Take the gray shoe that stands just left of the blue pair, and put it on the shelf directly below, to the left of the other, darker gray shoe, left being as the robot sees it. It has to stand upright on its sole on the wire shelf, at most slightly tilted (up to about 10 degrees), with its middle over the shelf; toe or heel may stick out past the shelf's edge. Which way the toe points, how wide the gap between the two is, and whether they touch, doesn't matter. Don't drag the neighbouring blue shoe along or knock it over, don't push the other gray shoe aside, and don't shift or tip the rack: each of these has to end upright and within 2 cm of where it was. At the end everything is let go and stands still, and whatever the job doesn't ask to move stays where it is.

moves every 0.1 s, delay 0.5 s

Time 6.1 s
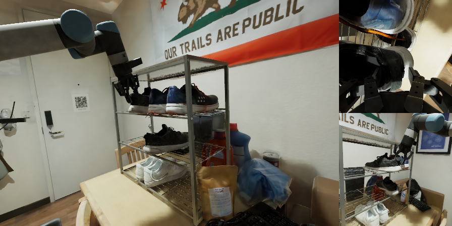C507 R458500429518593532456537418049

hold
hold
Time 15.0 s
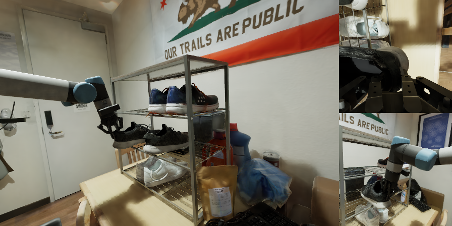C507 R427548448519597515424524439015

hold
hold
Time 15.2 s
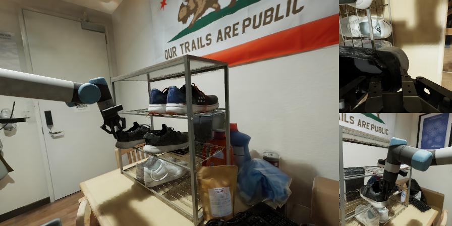C507 R429549449519597515424524439015

hold
R499501500
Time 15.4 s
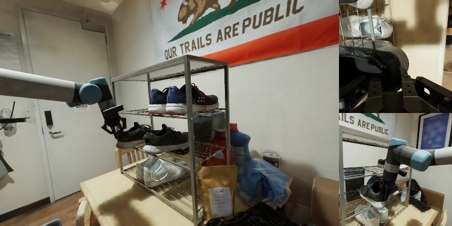C507 R430549450519597515424524439015

R499503500
R499504500
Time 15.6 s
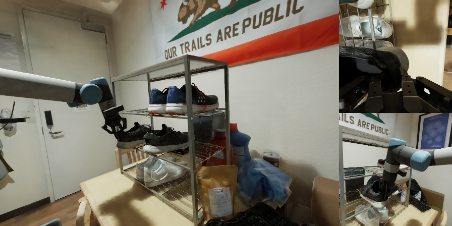C507 R430549450519597515424524439015

R499505500
R499505500500500501490
R499506500
R499506500
R499506500
R499506499
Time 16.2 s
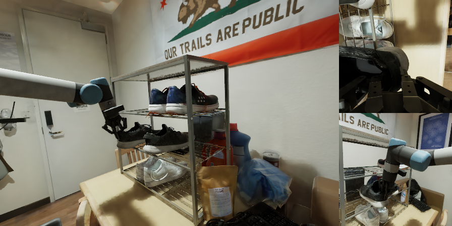C507 R430549450519597515424525440015

R499506499499500501490
R499507499
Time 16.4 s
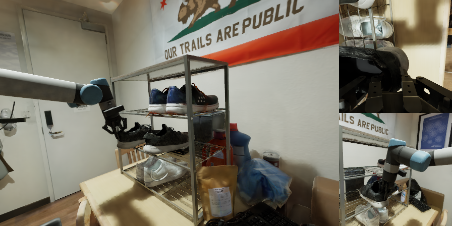C507 R430549450519597515424525440015

R499507499
R499507499
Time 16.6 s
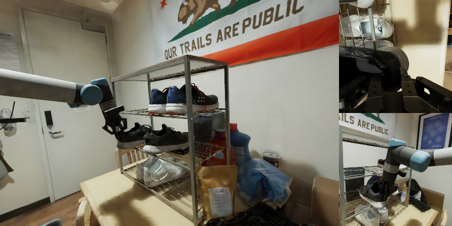C507 R430550450519597515424524440015

R498506499
R498505499
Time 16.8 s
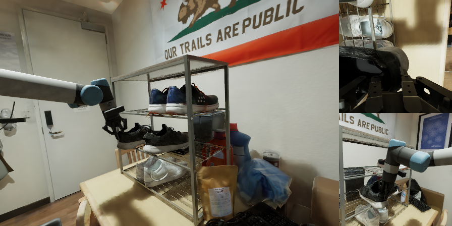C507 R430550450519597515424524440015

R498504499
R499503499
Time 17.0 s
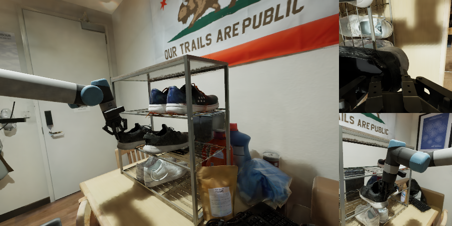C507 R431551450519597515424524440015

R499503499
R499503499
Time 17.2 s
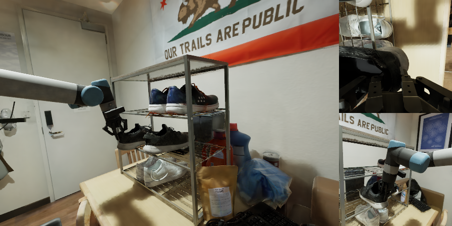C507 R431551450518597515424524440015

R499503499
R499502499
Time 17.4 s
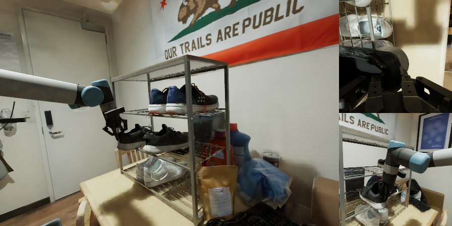C507 R430552450518597515424524439015

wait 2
R499502499499500501532
R499503499499500502532
R499497499500500500532
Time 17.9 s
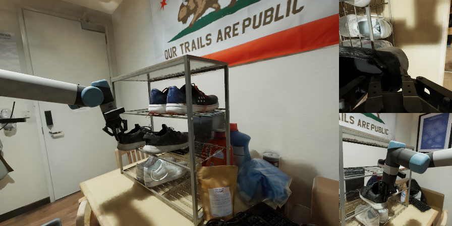C507 R430552450518597515424523439015

R498490499502500498532
R498484498504500495530
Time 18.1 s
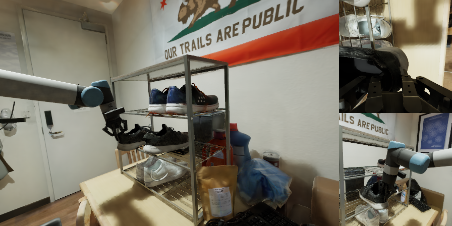C507 R430552450518597515424523439014

R498478498505500494514
R498481498504500494500
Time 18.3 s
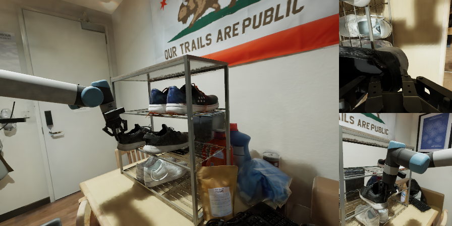C507 R430552450518597515424523439014

R497480497504500494500
R495479496504500494500
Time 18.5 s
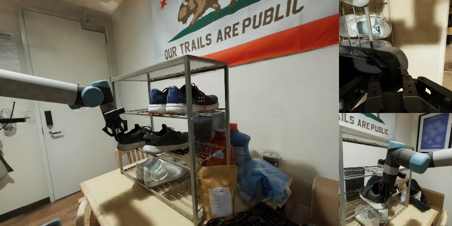C507 R430552450518597514424523439025

R494477496505500494500
R493476495505500494500
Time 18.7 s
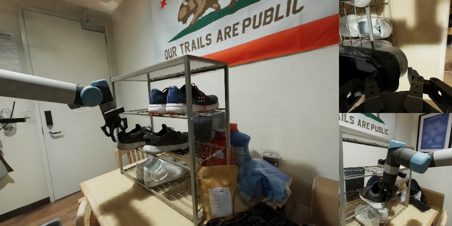C507 R430551450519597516424525440046

R494480496504500495500
R492481494503500497521
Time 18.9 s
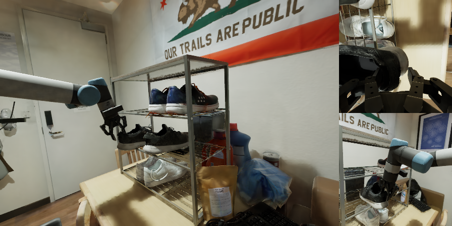C507 R430549450521596517425527440047

R490482492502500498521
R488482490501500499521
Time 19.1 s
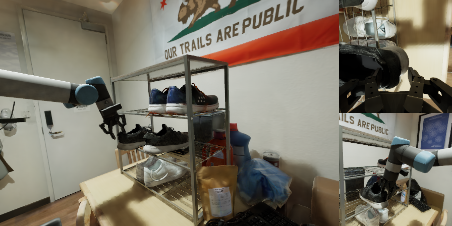C507 R430546449524595519426530441047

R486481489501500499521
R487483489501500500513
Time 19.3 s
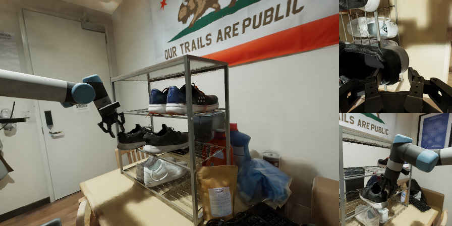C507 R429544449526594521426533441047

R487482490500500500517
R487482490500500500517
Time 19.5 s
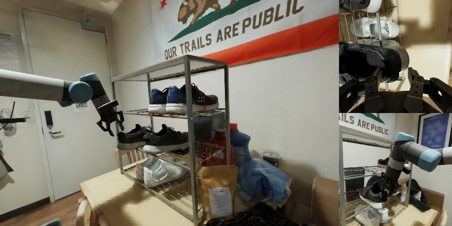C507 R428542448528594522427535442047

R487480490500500500517
R488478490500500500517
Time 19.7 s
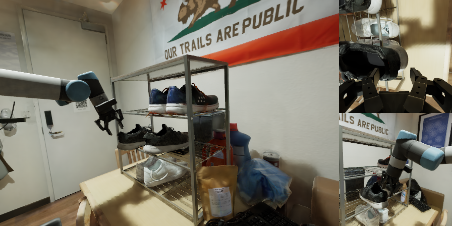C507 R427540447528593523427536442061

R489478491500500500509
R491482493
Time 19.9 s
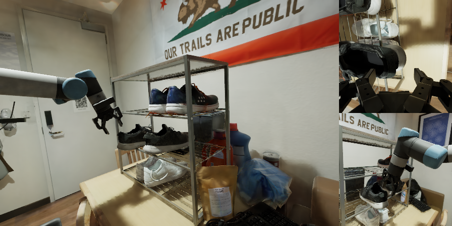C507 R426538446528593523427536442068

R494487495
R496491497
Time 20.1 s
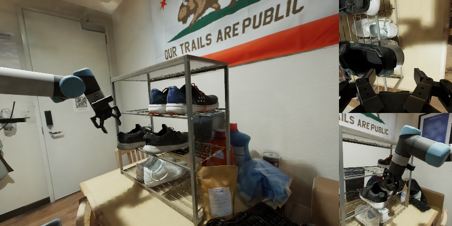C507 R424536445528593523427536442072

R498493498
R498494499
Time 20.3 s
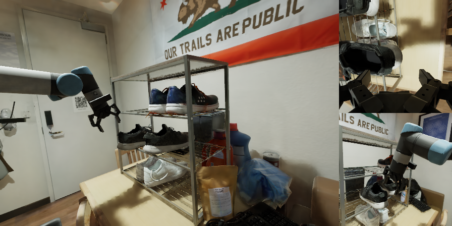C507 R423534444528593523427536442085

R499495500
R499496500
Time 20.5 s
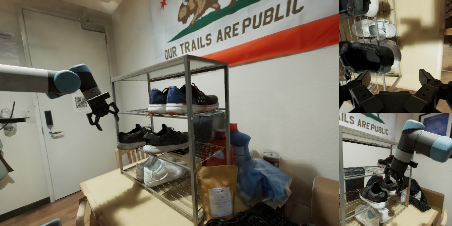C507 R422532443528593522427536442085

R499497500
hold
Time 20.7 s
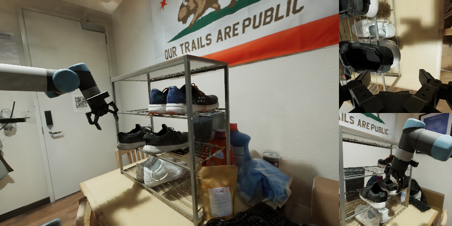C507 R421532442528593522427536442085

hold
hold
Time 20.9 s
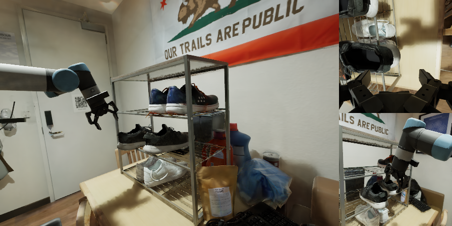C507 R421531442528593522427536442085

hold
hold
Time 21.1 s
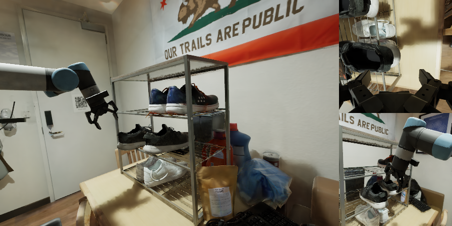C507 R421531442528593522427536442085

hold
hold
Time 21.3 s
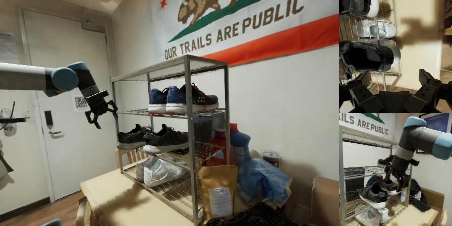C507 R421530442528593523427536442085

hold
hold
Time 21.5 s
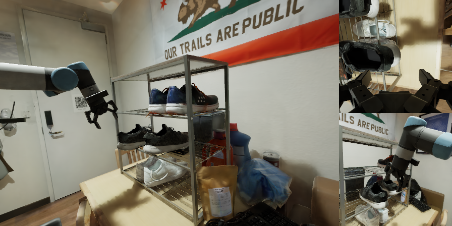C507 R421530442528593523427536442085

hold
hold
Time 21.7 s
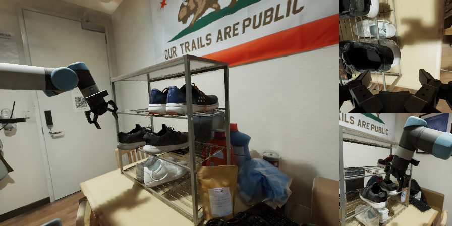C507 R421530442528593523427536442085

hold
hold
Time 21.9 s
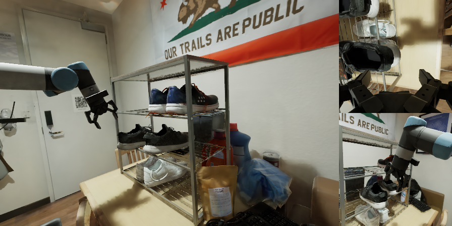C507 R421530442528593523427536442085

hold
hold
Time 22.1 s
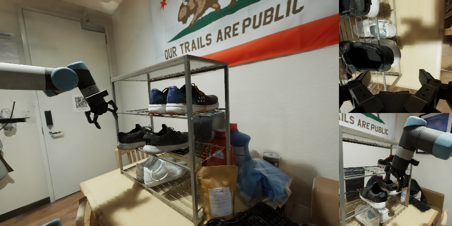C507 R421530442528593523427536442085

done
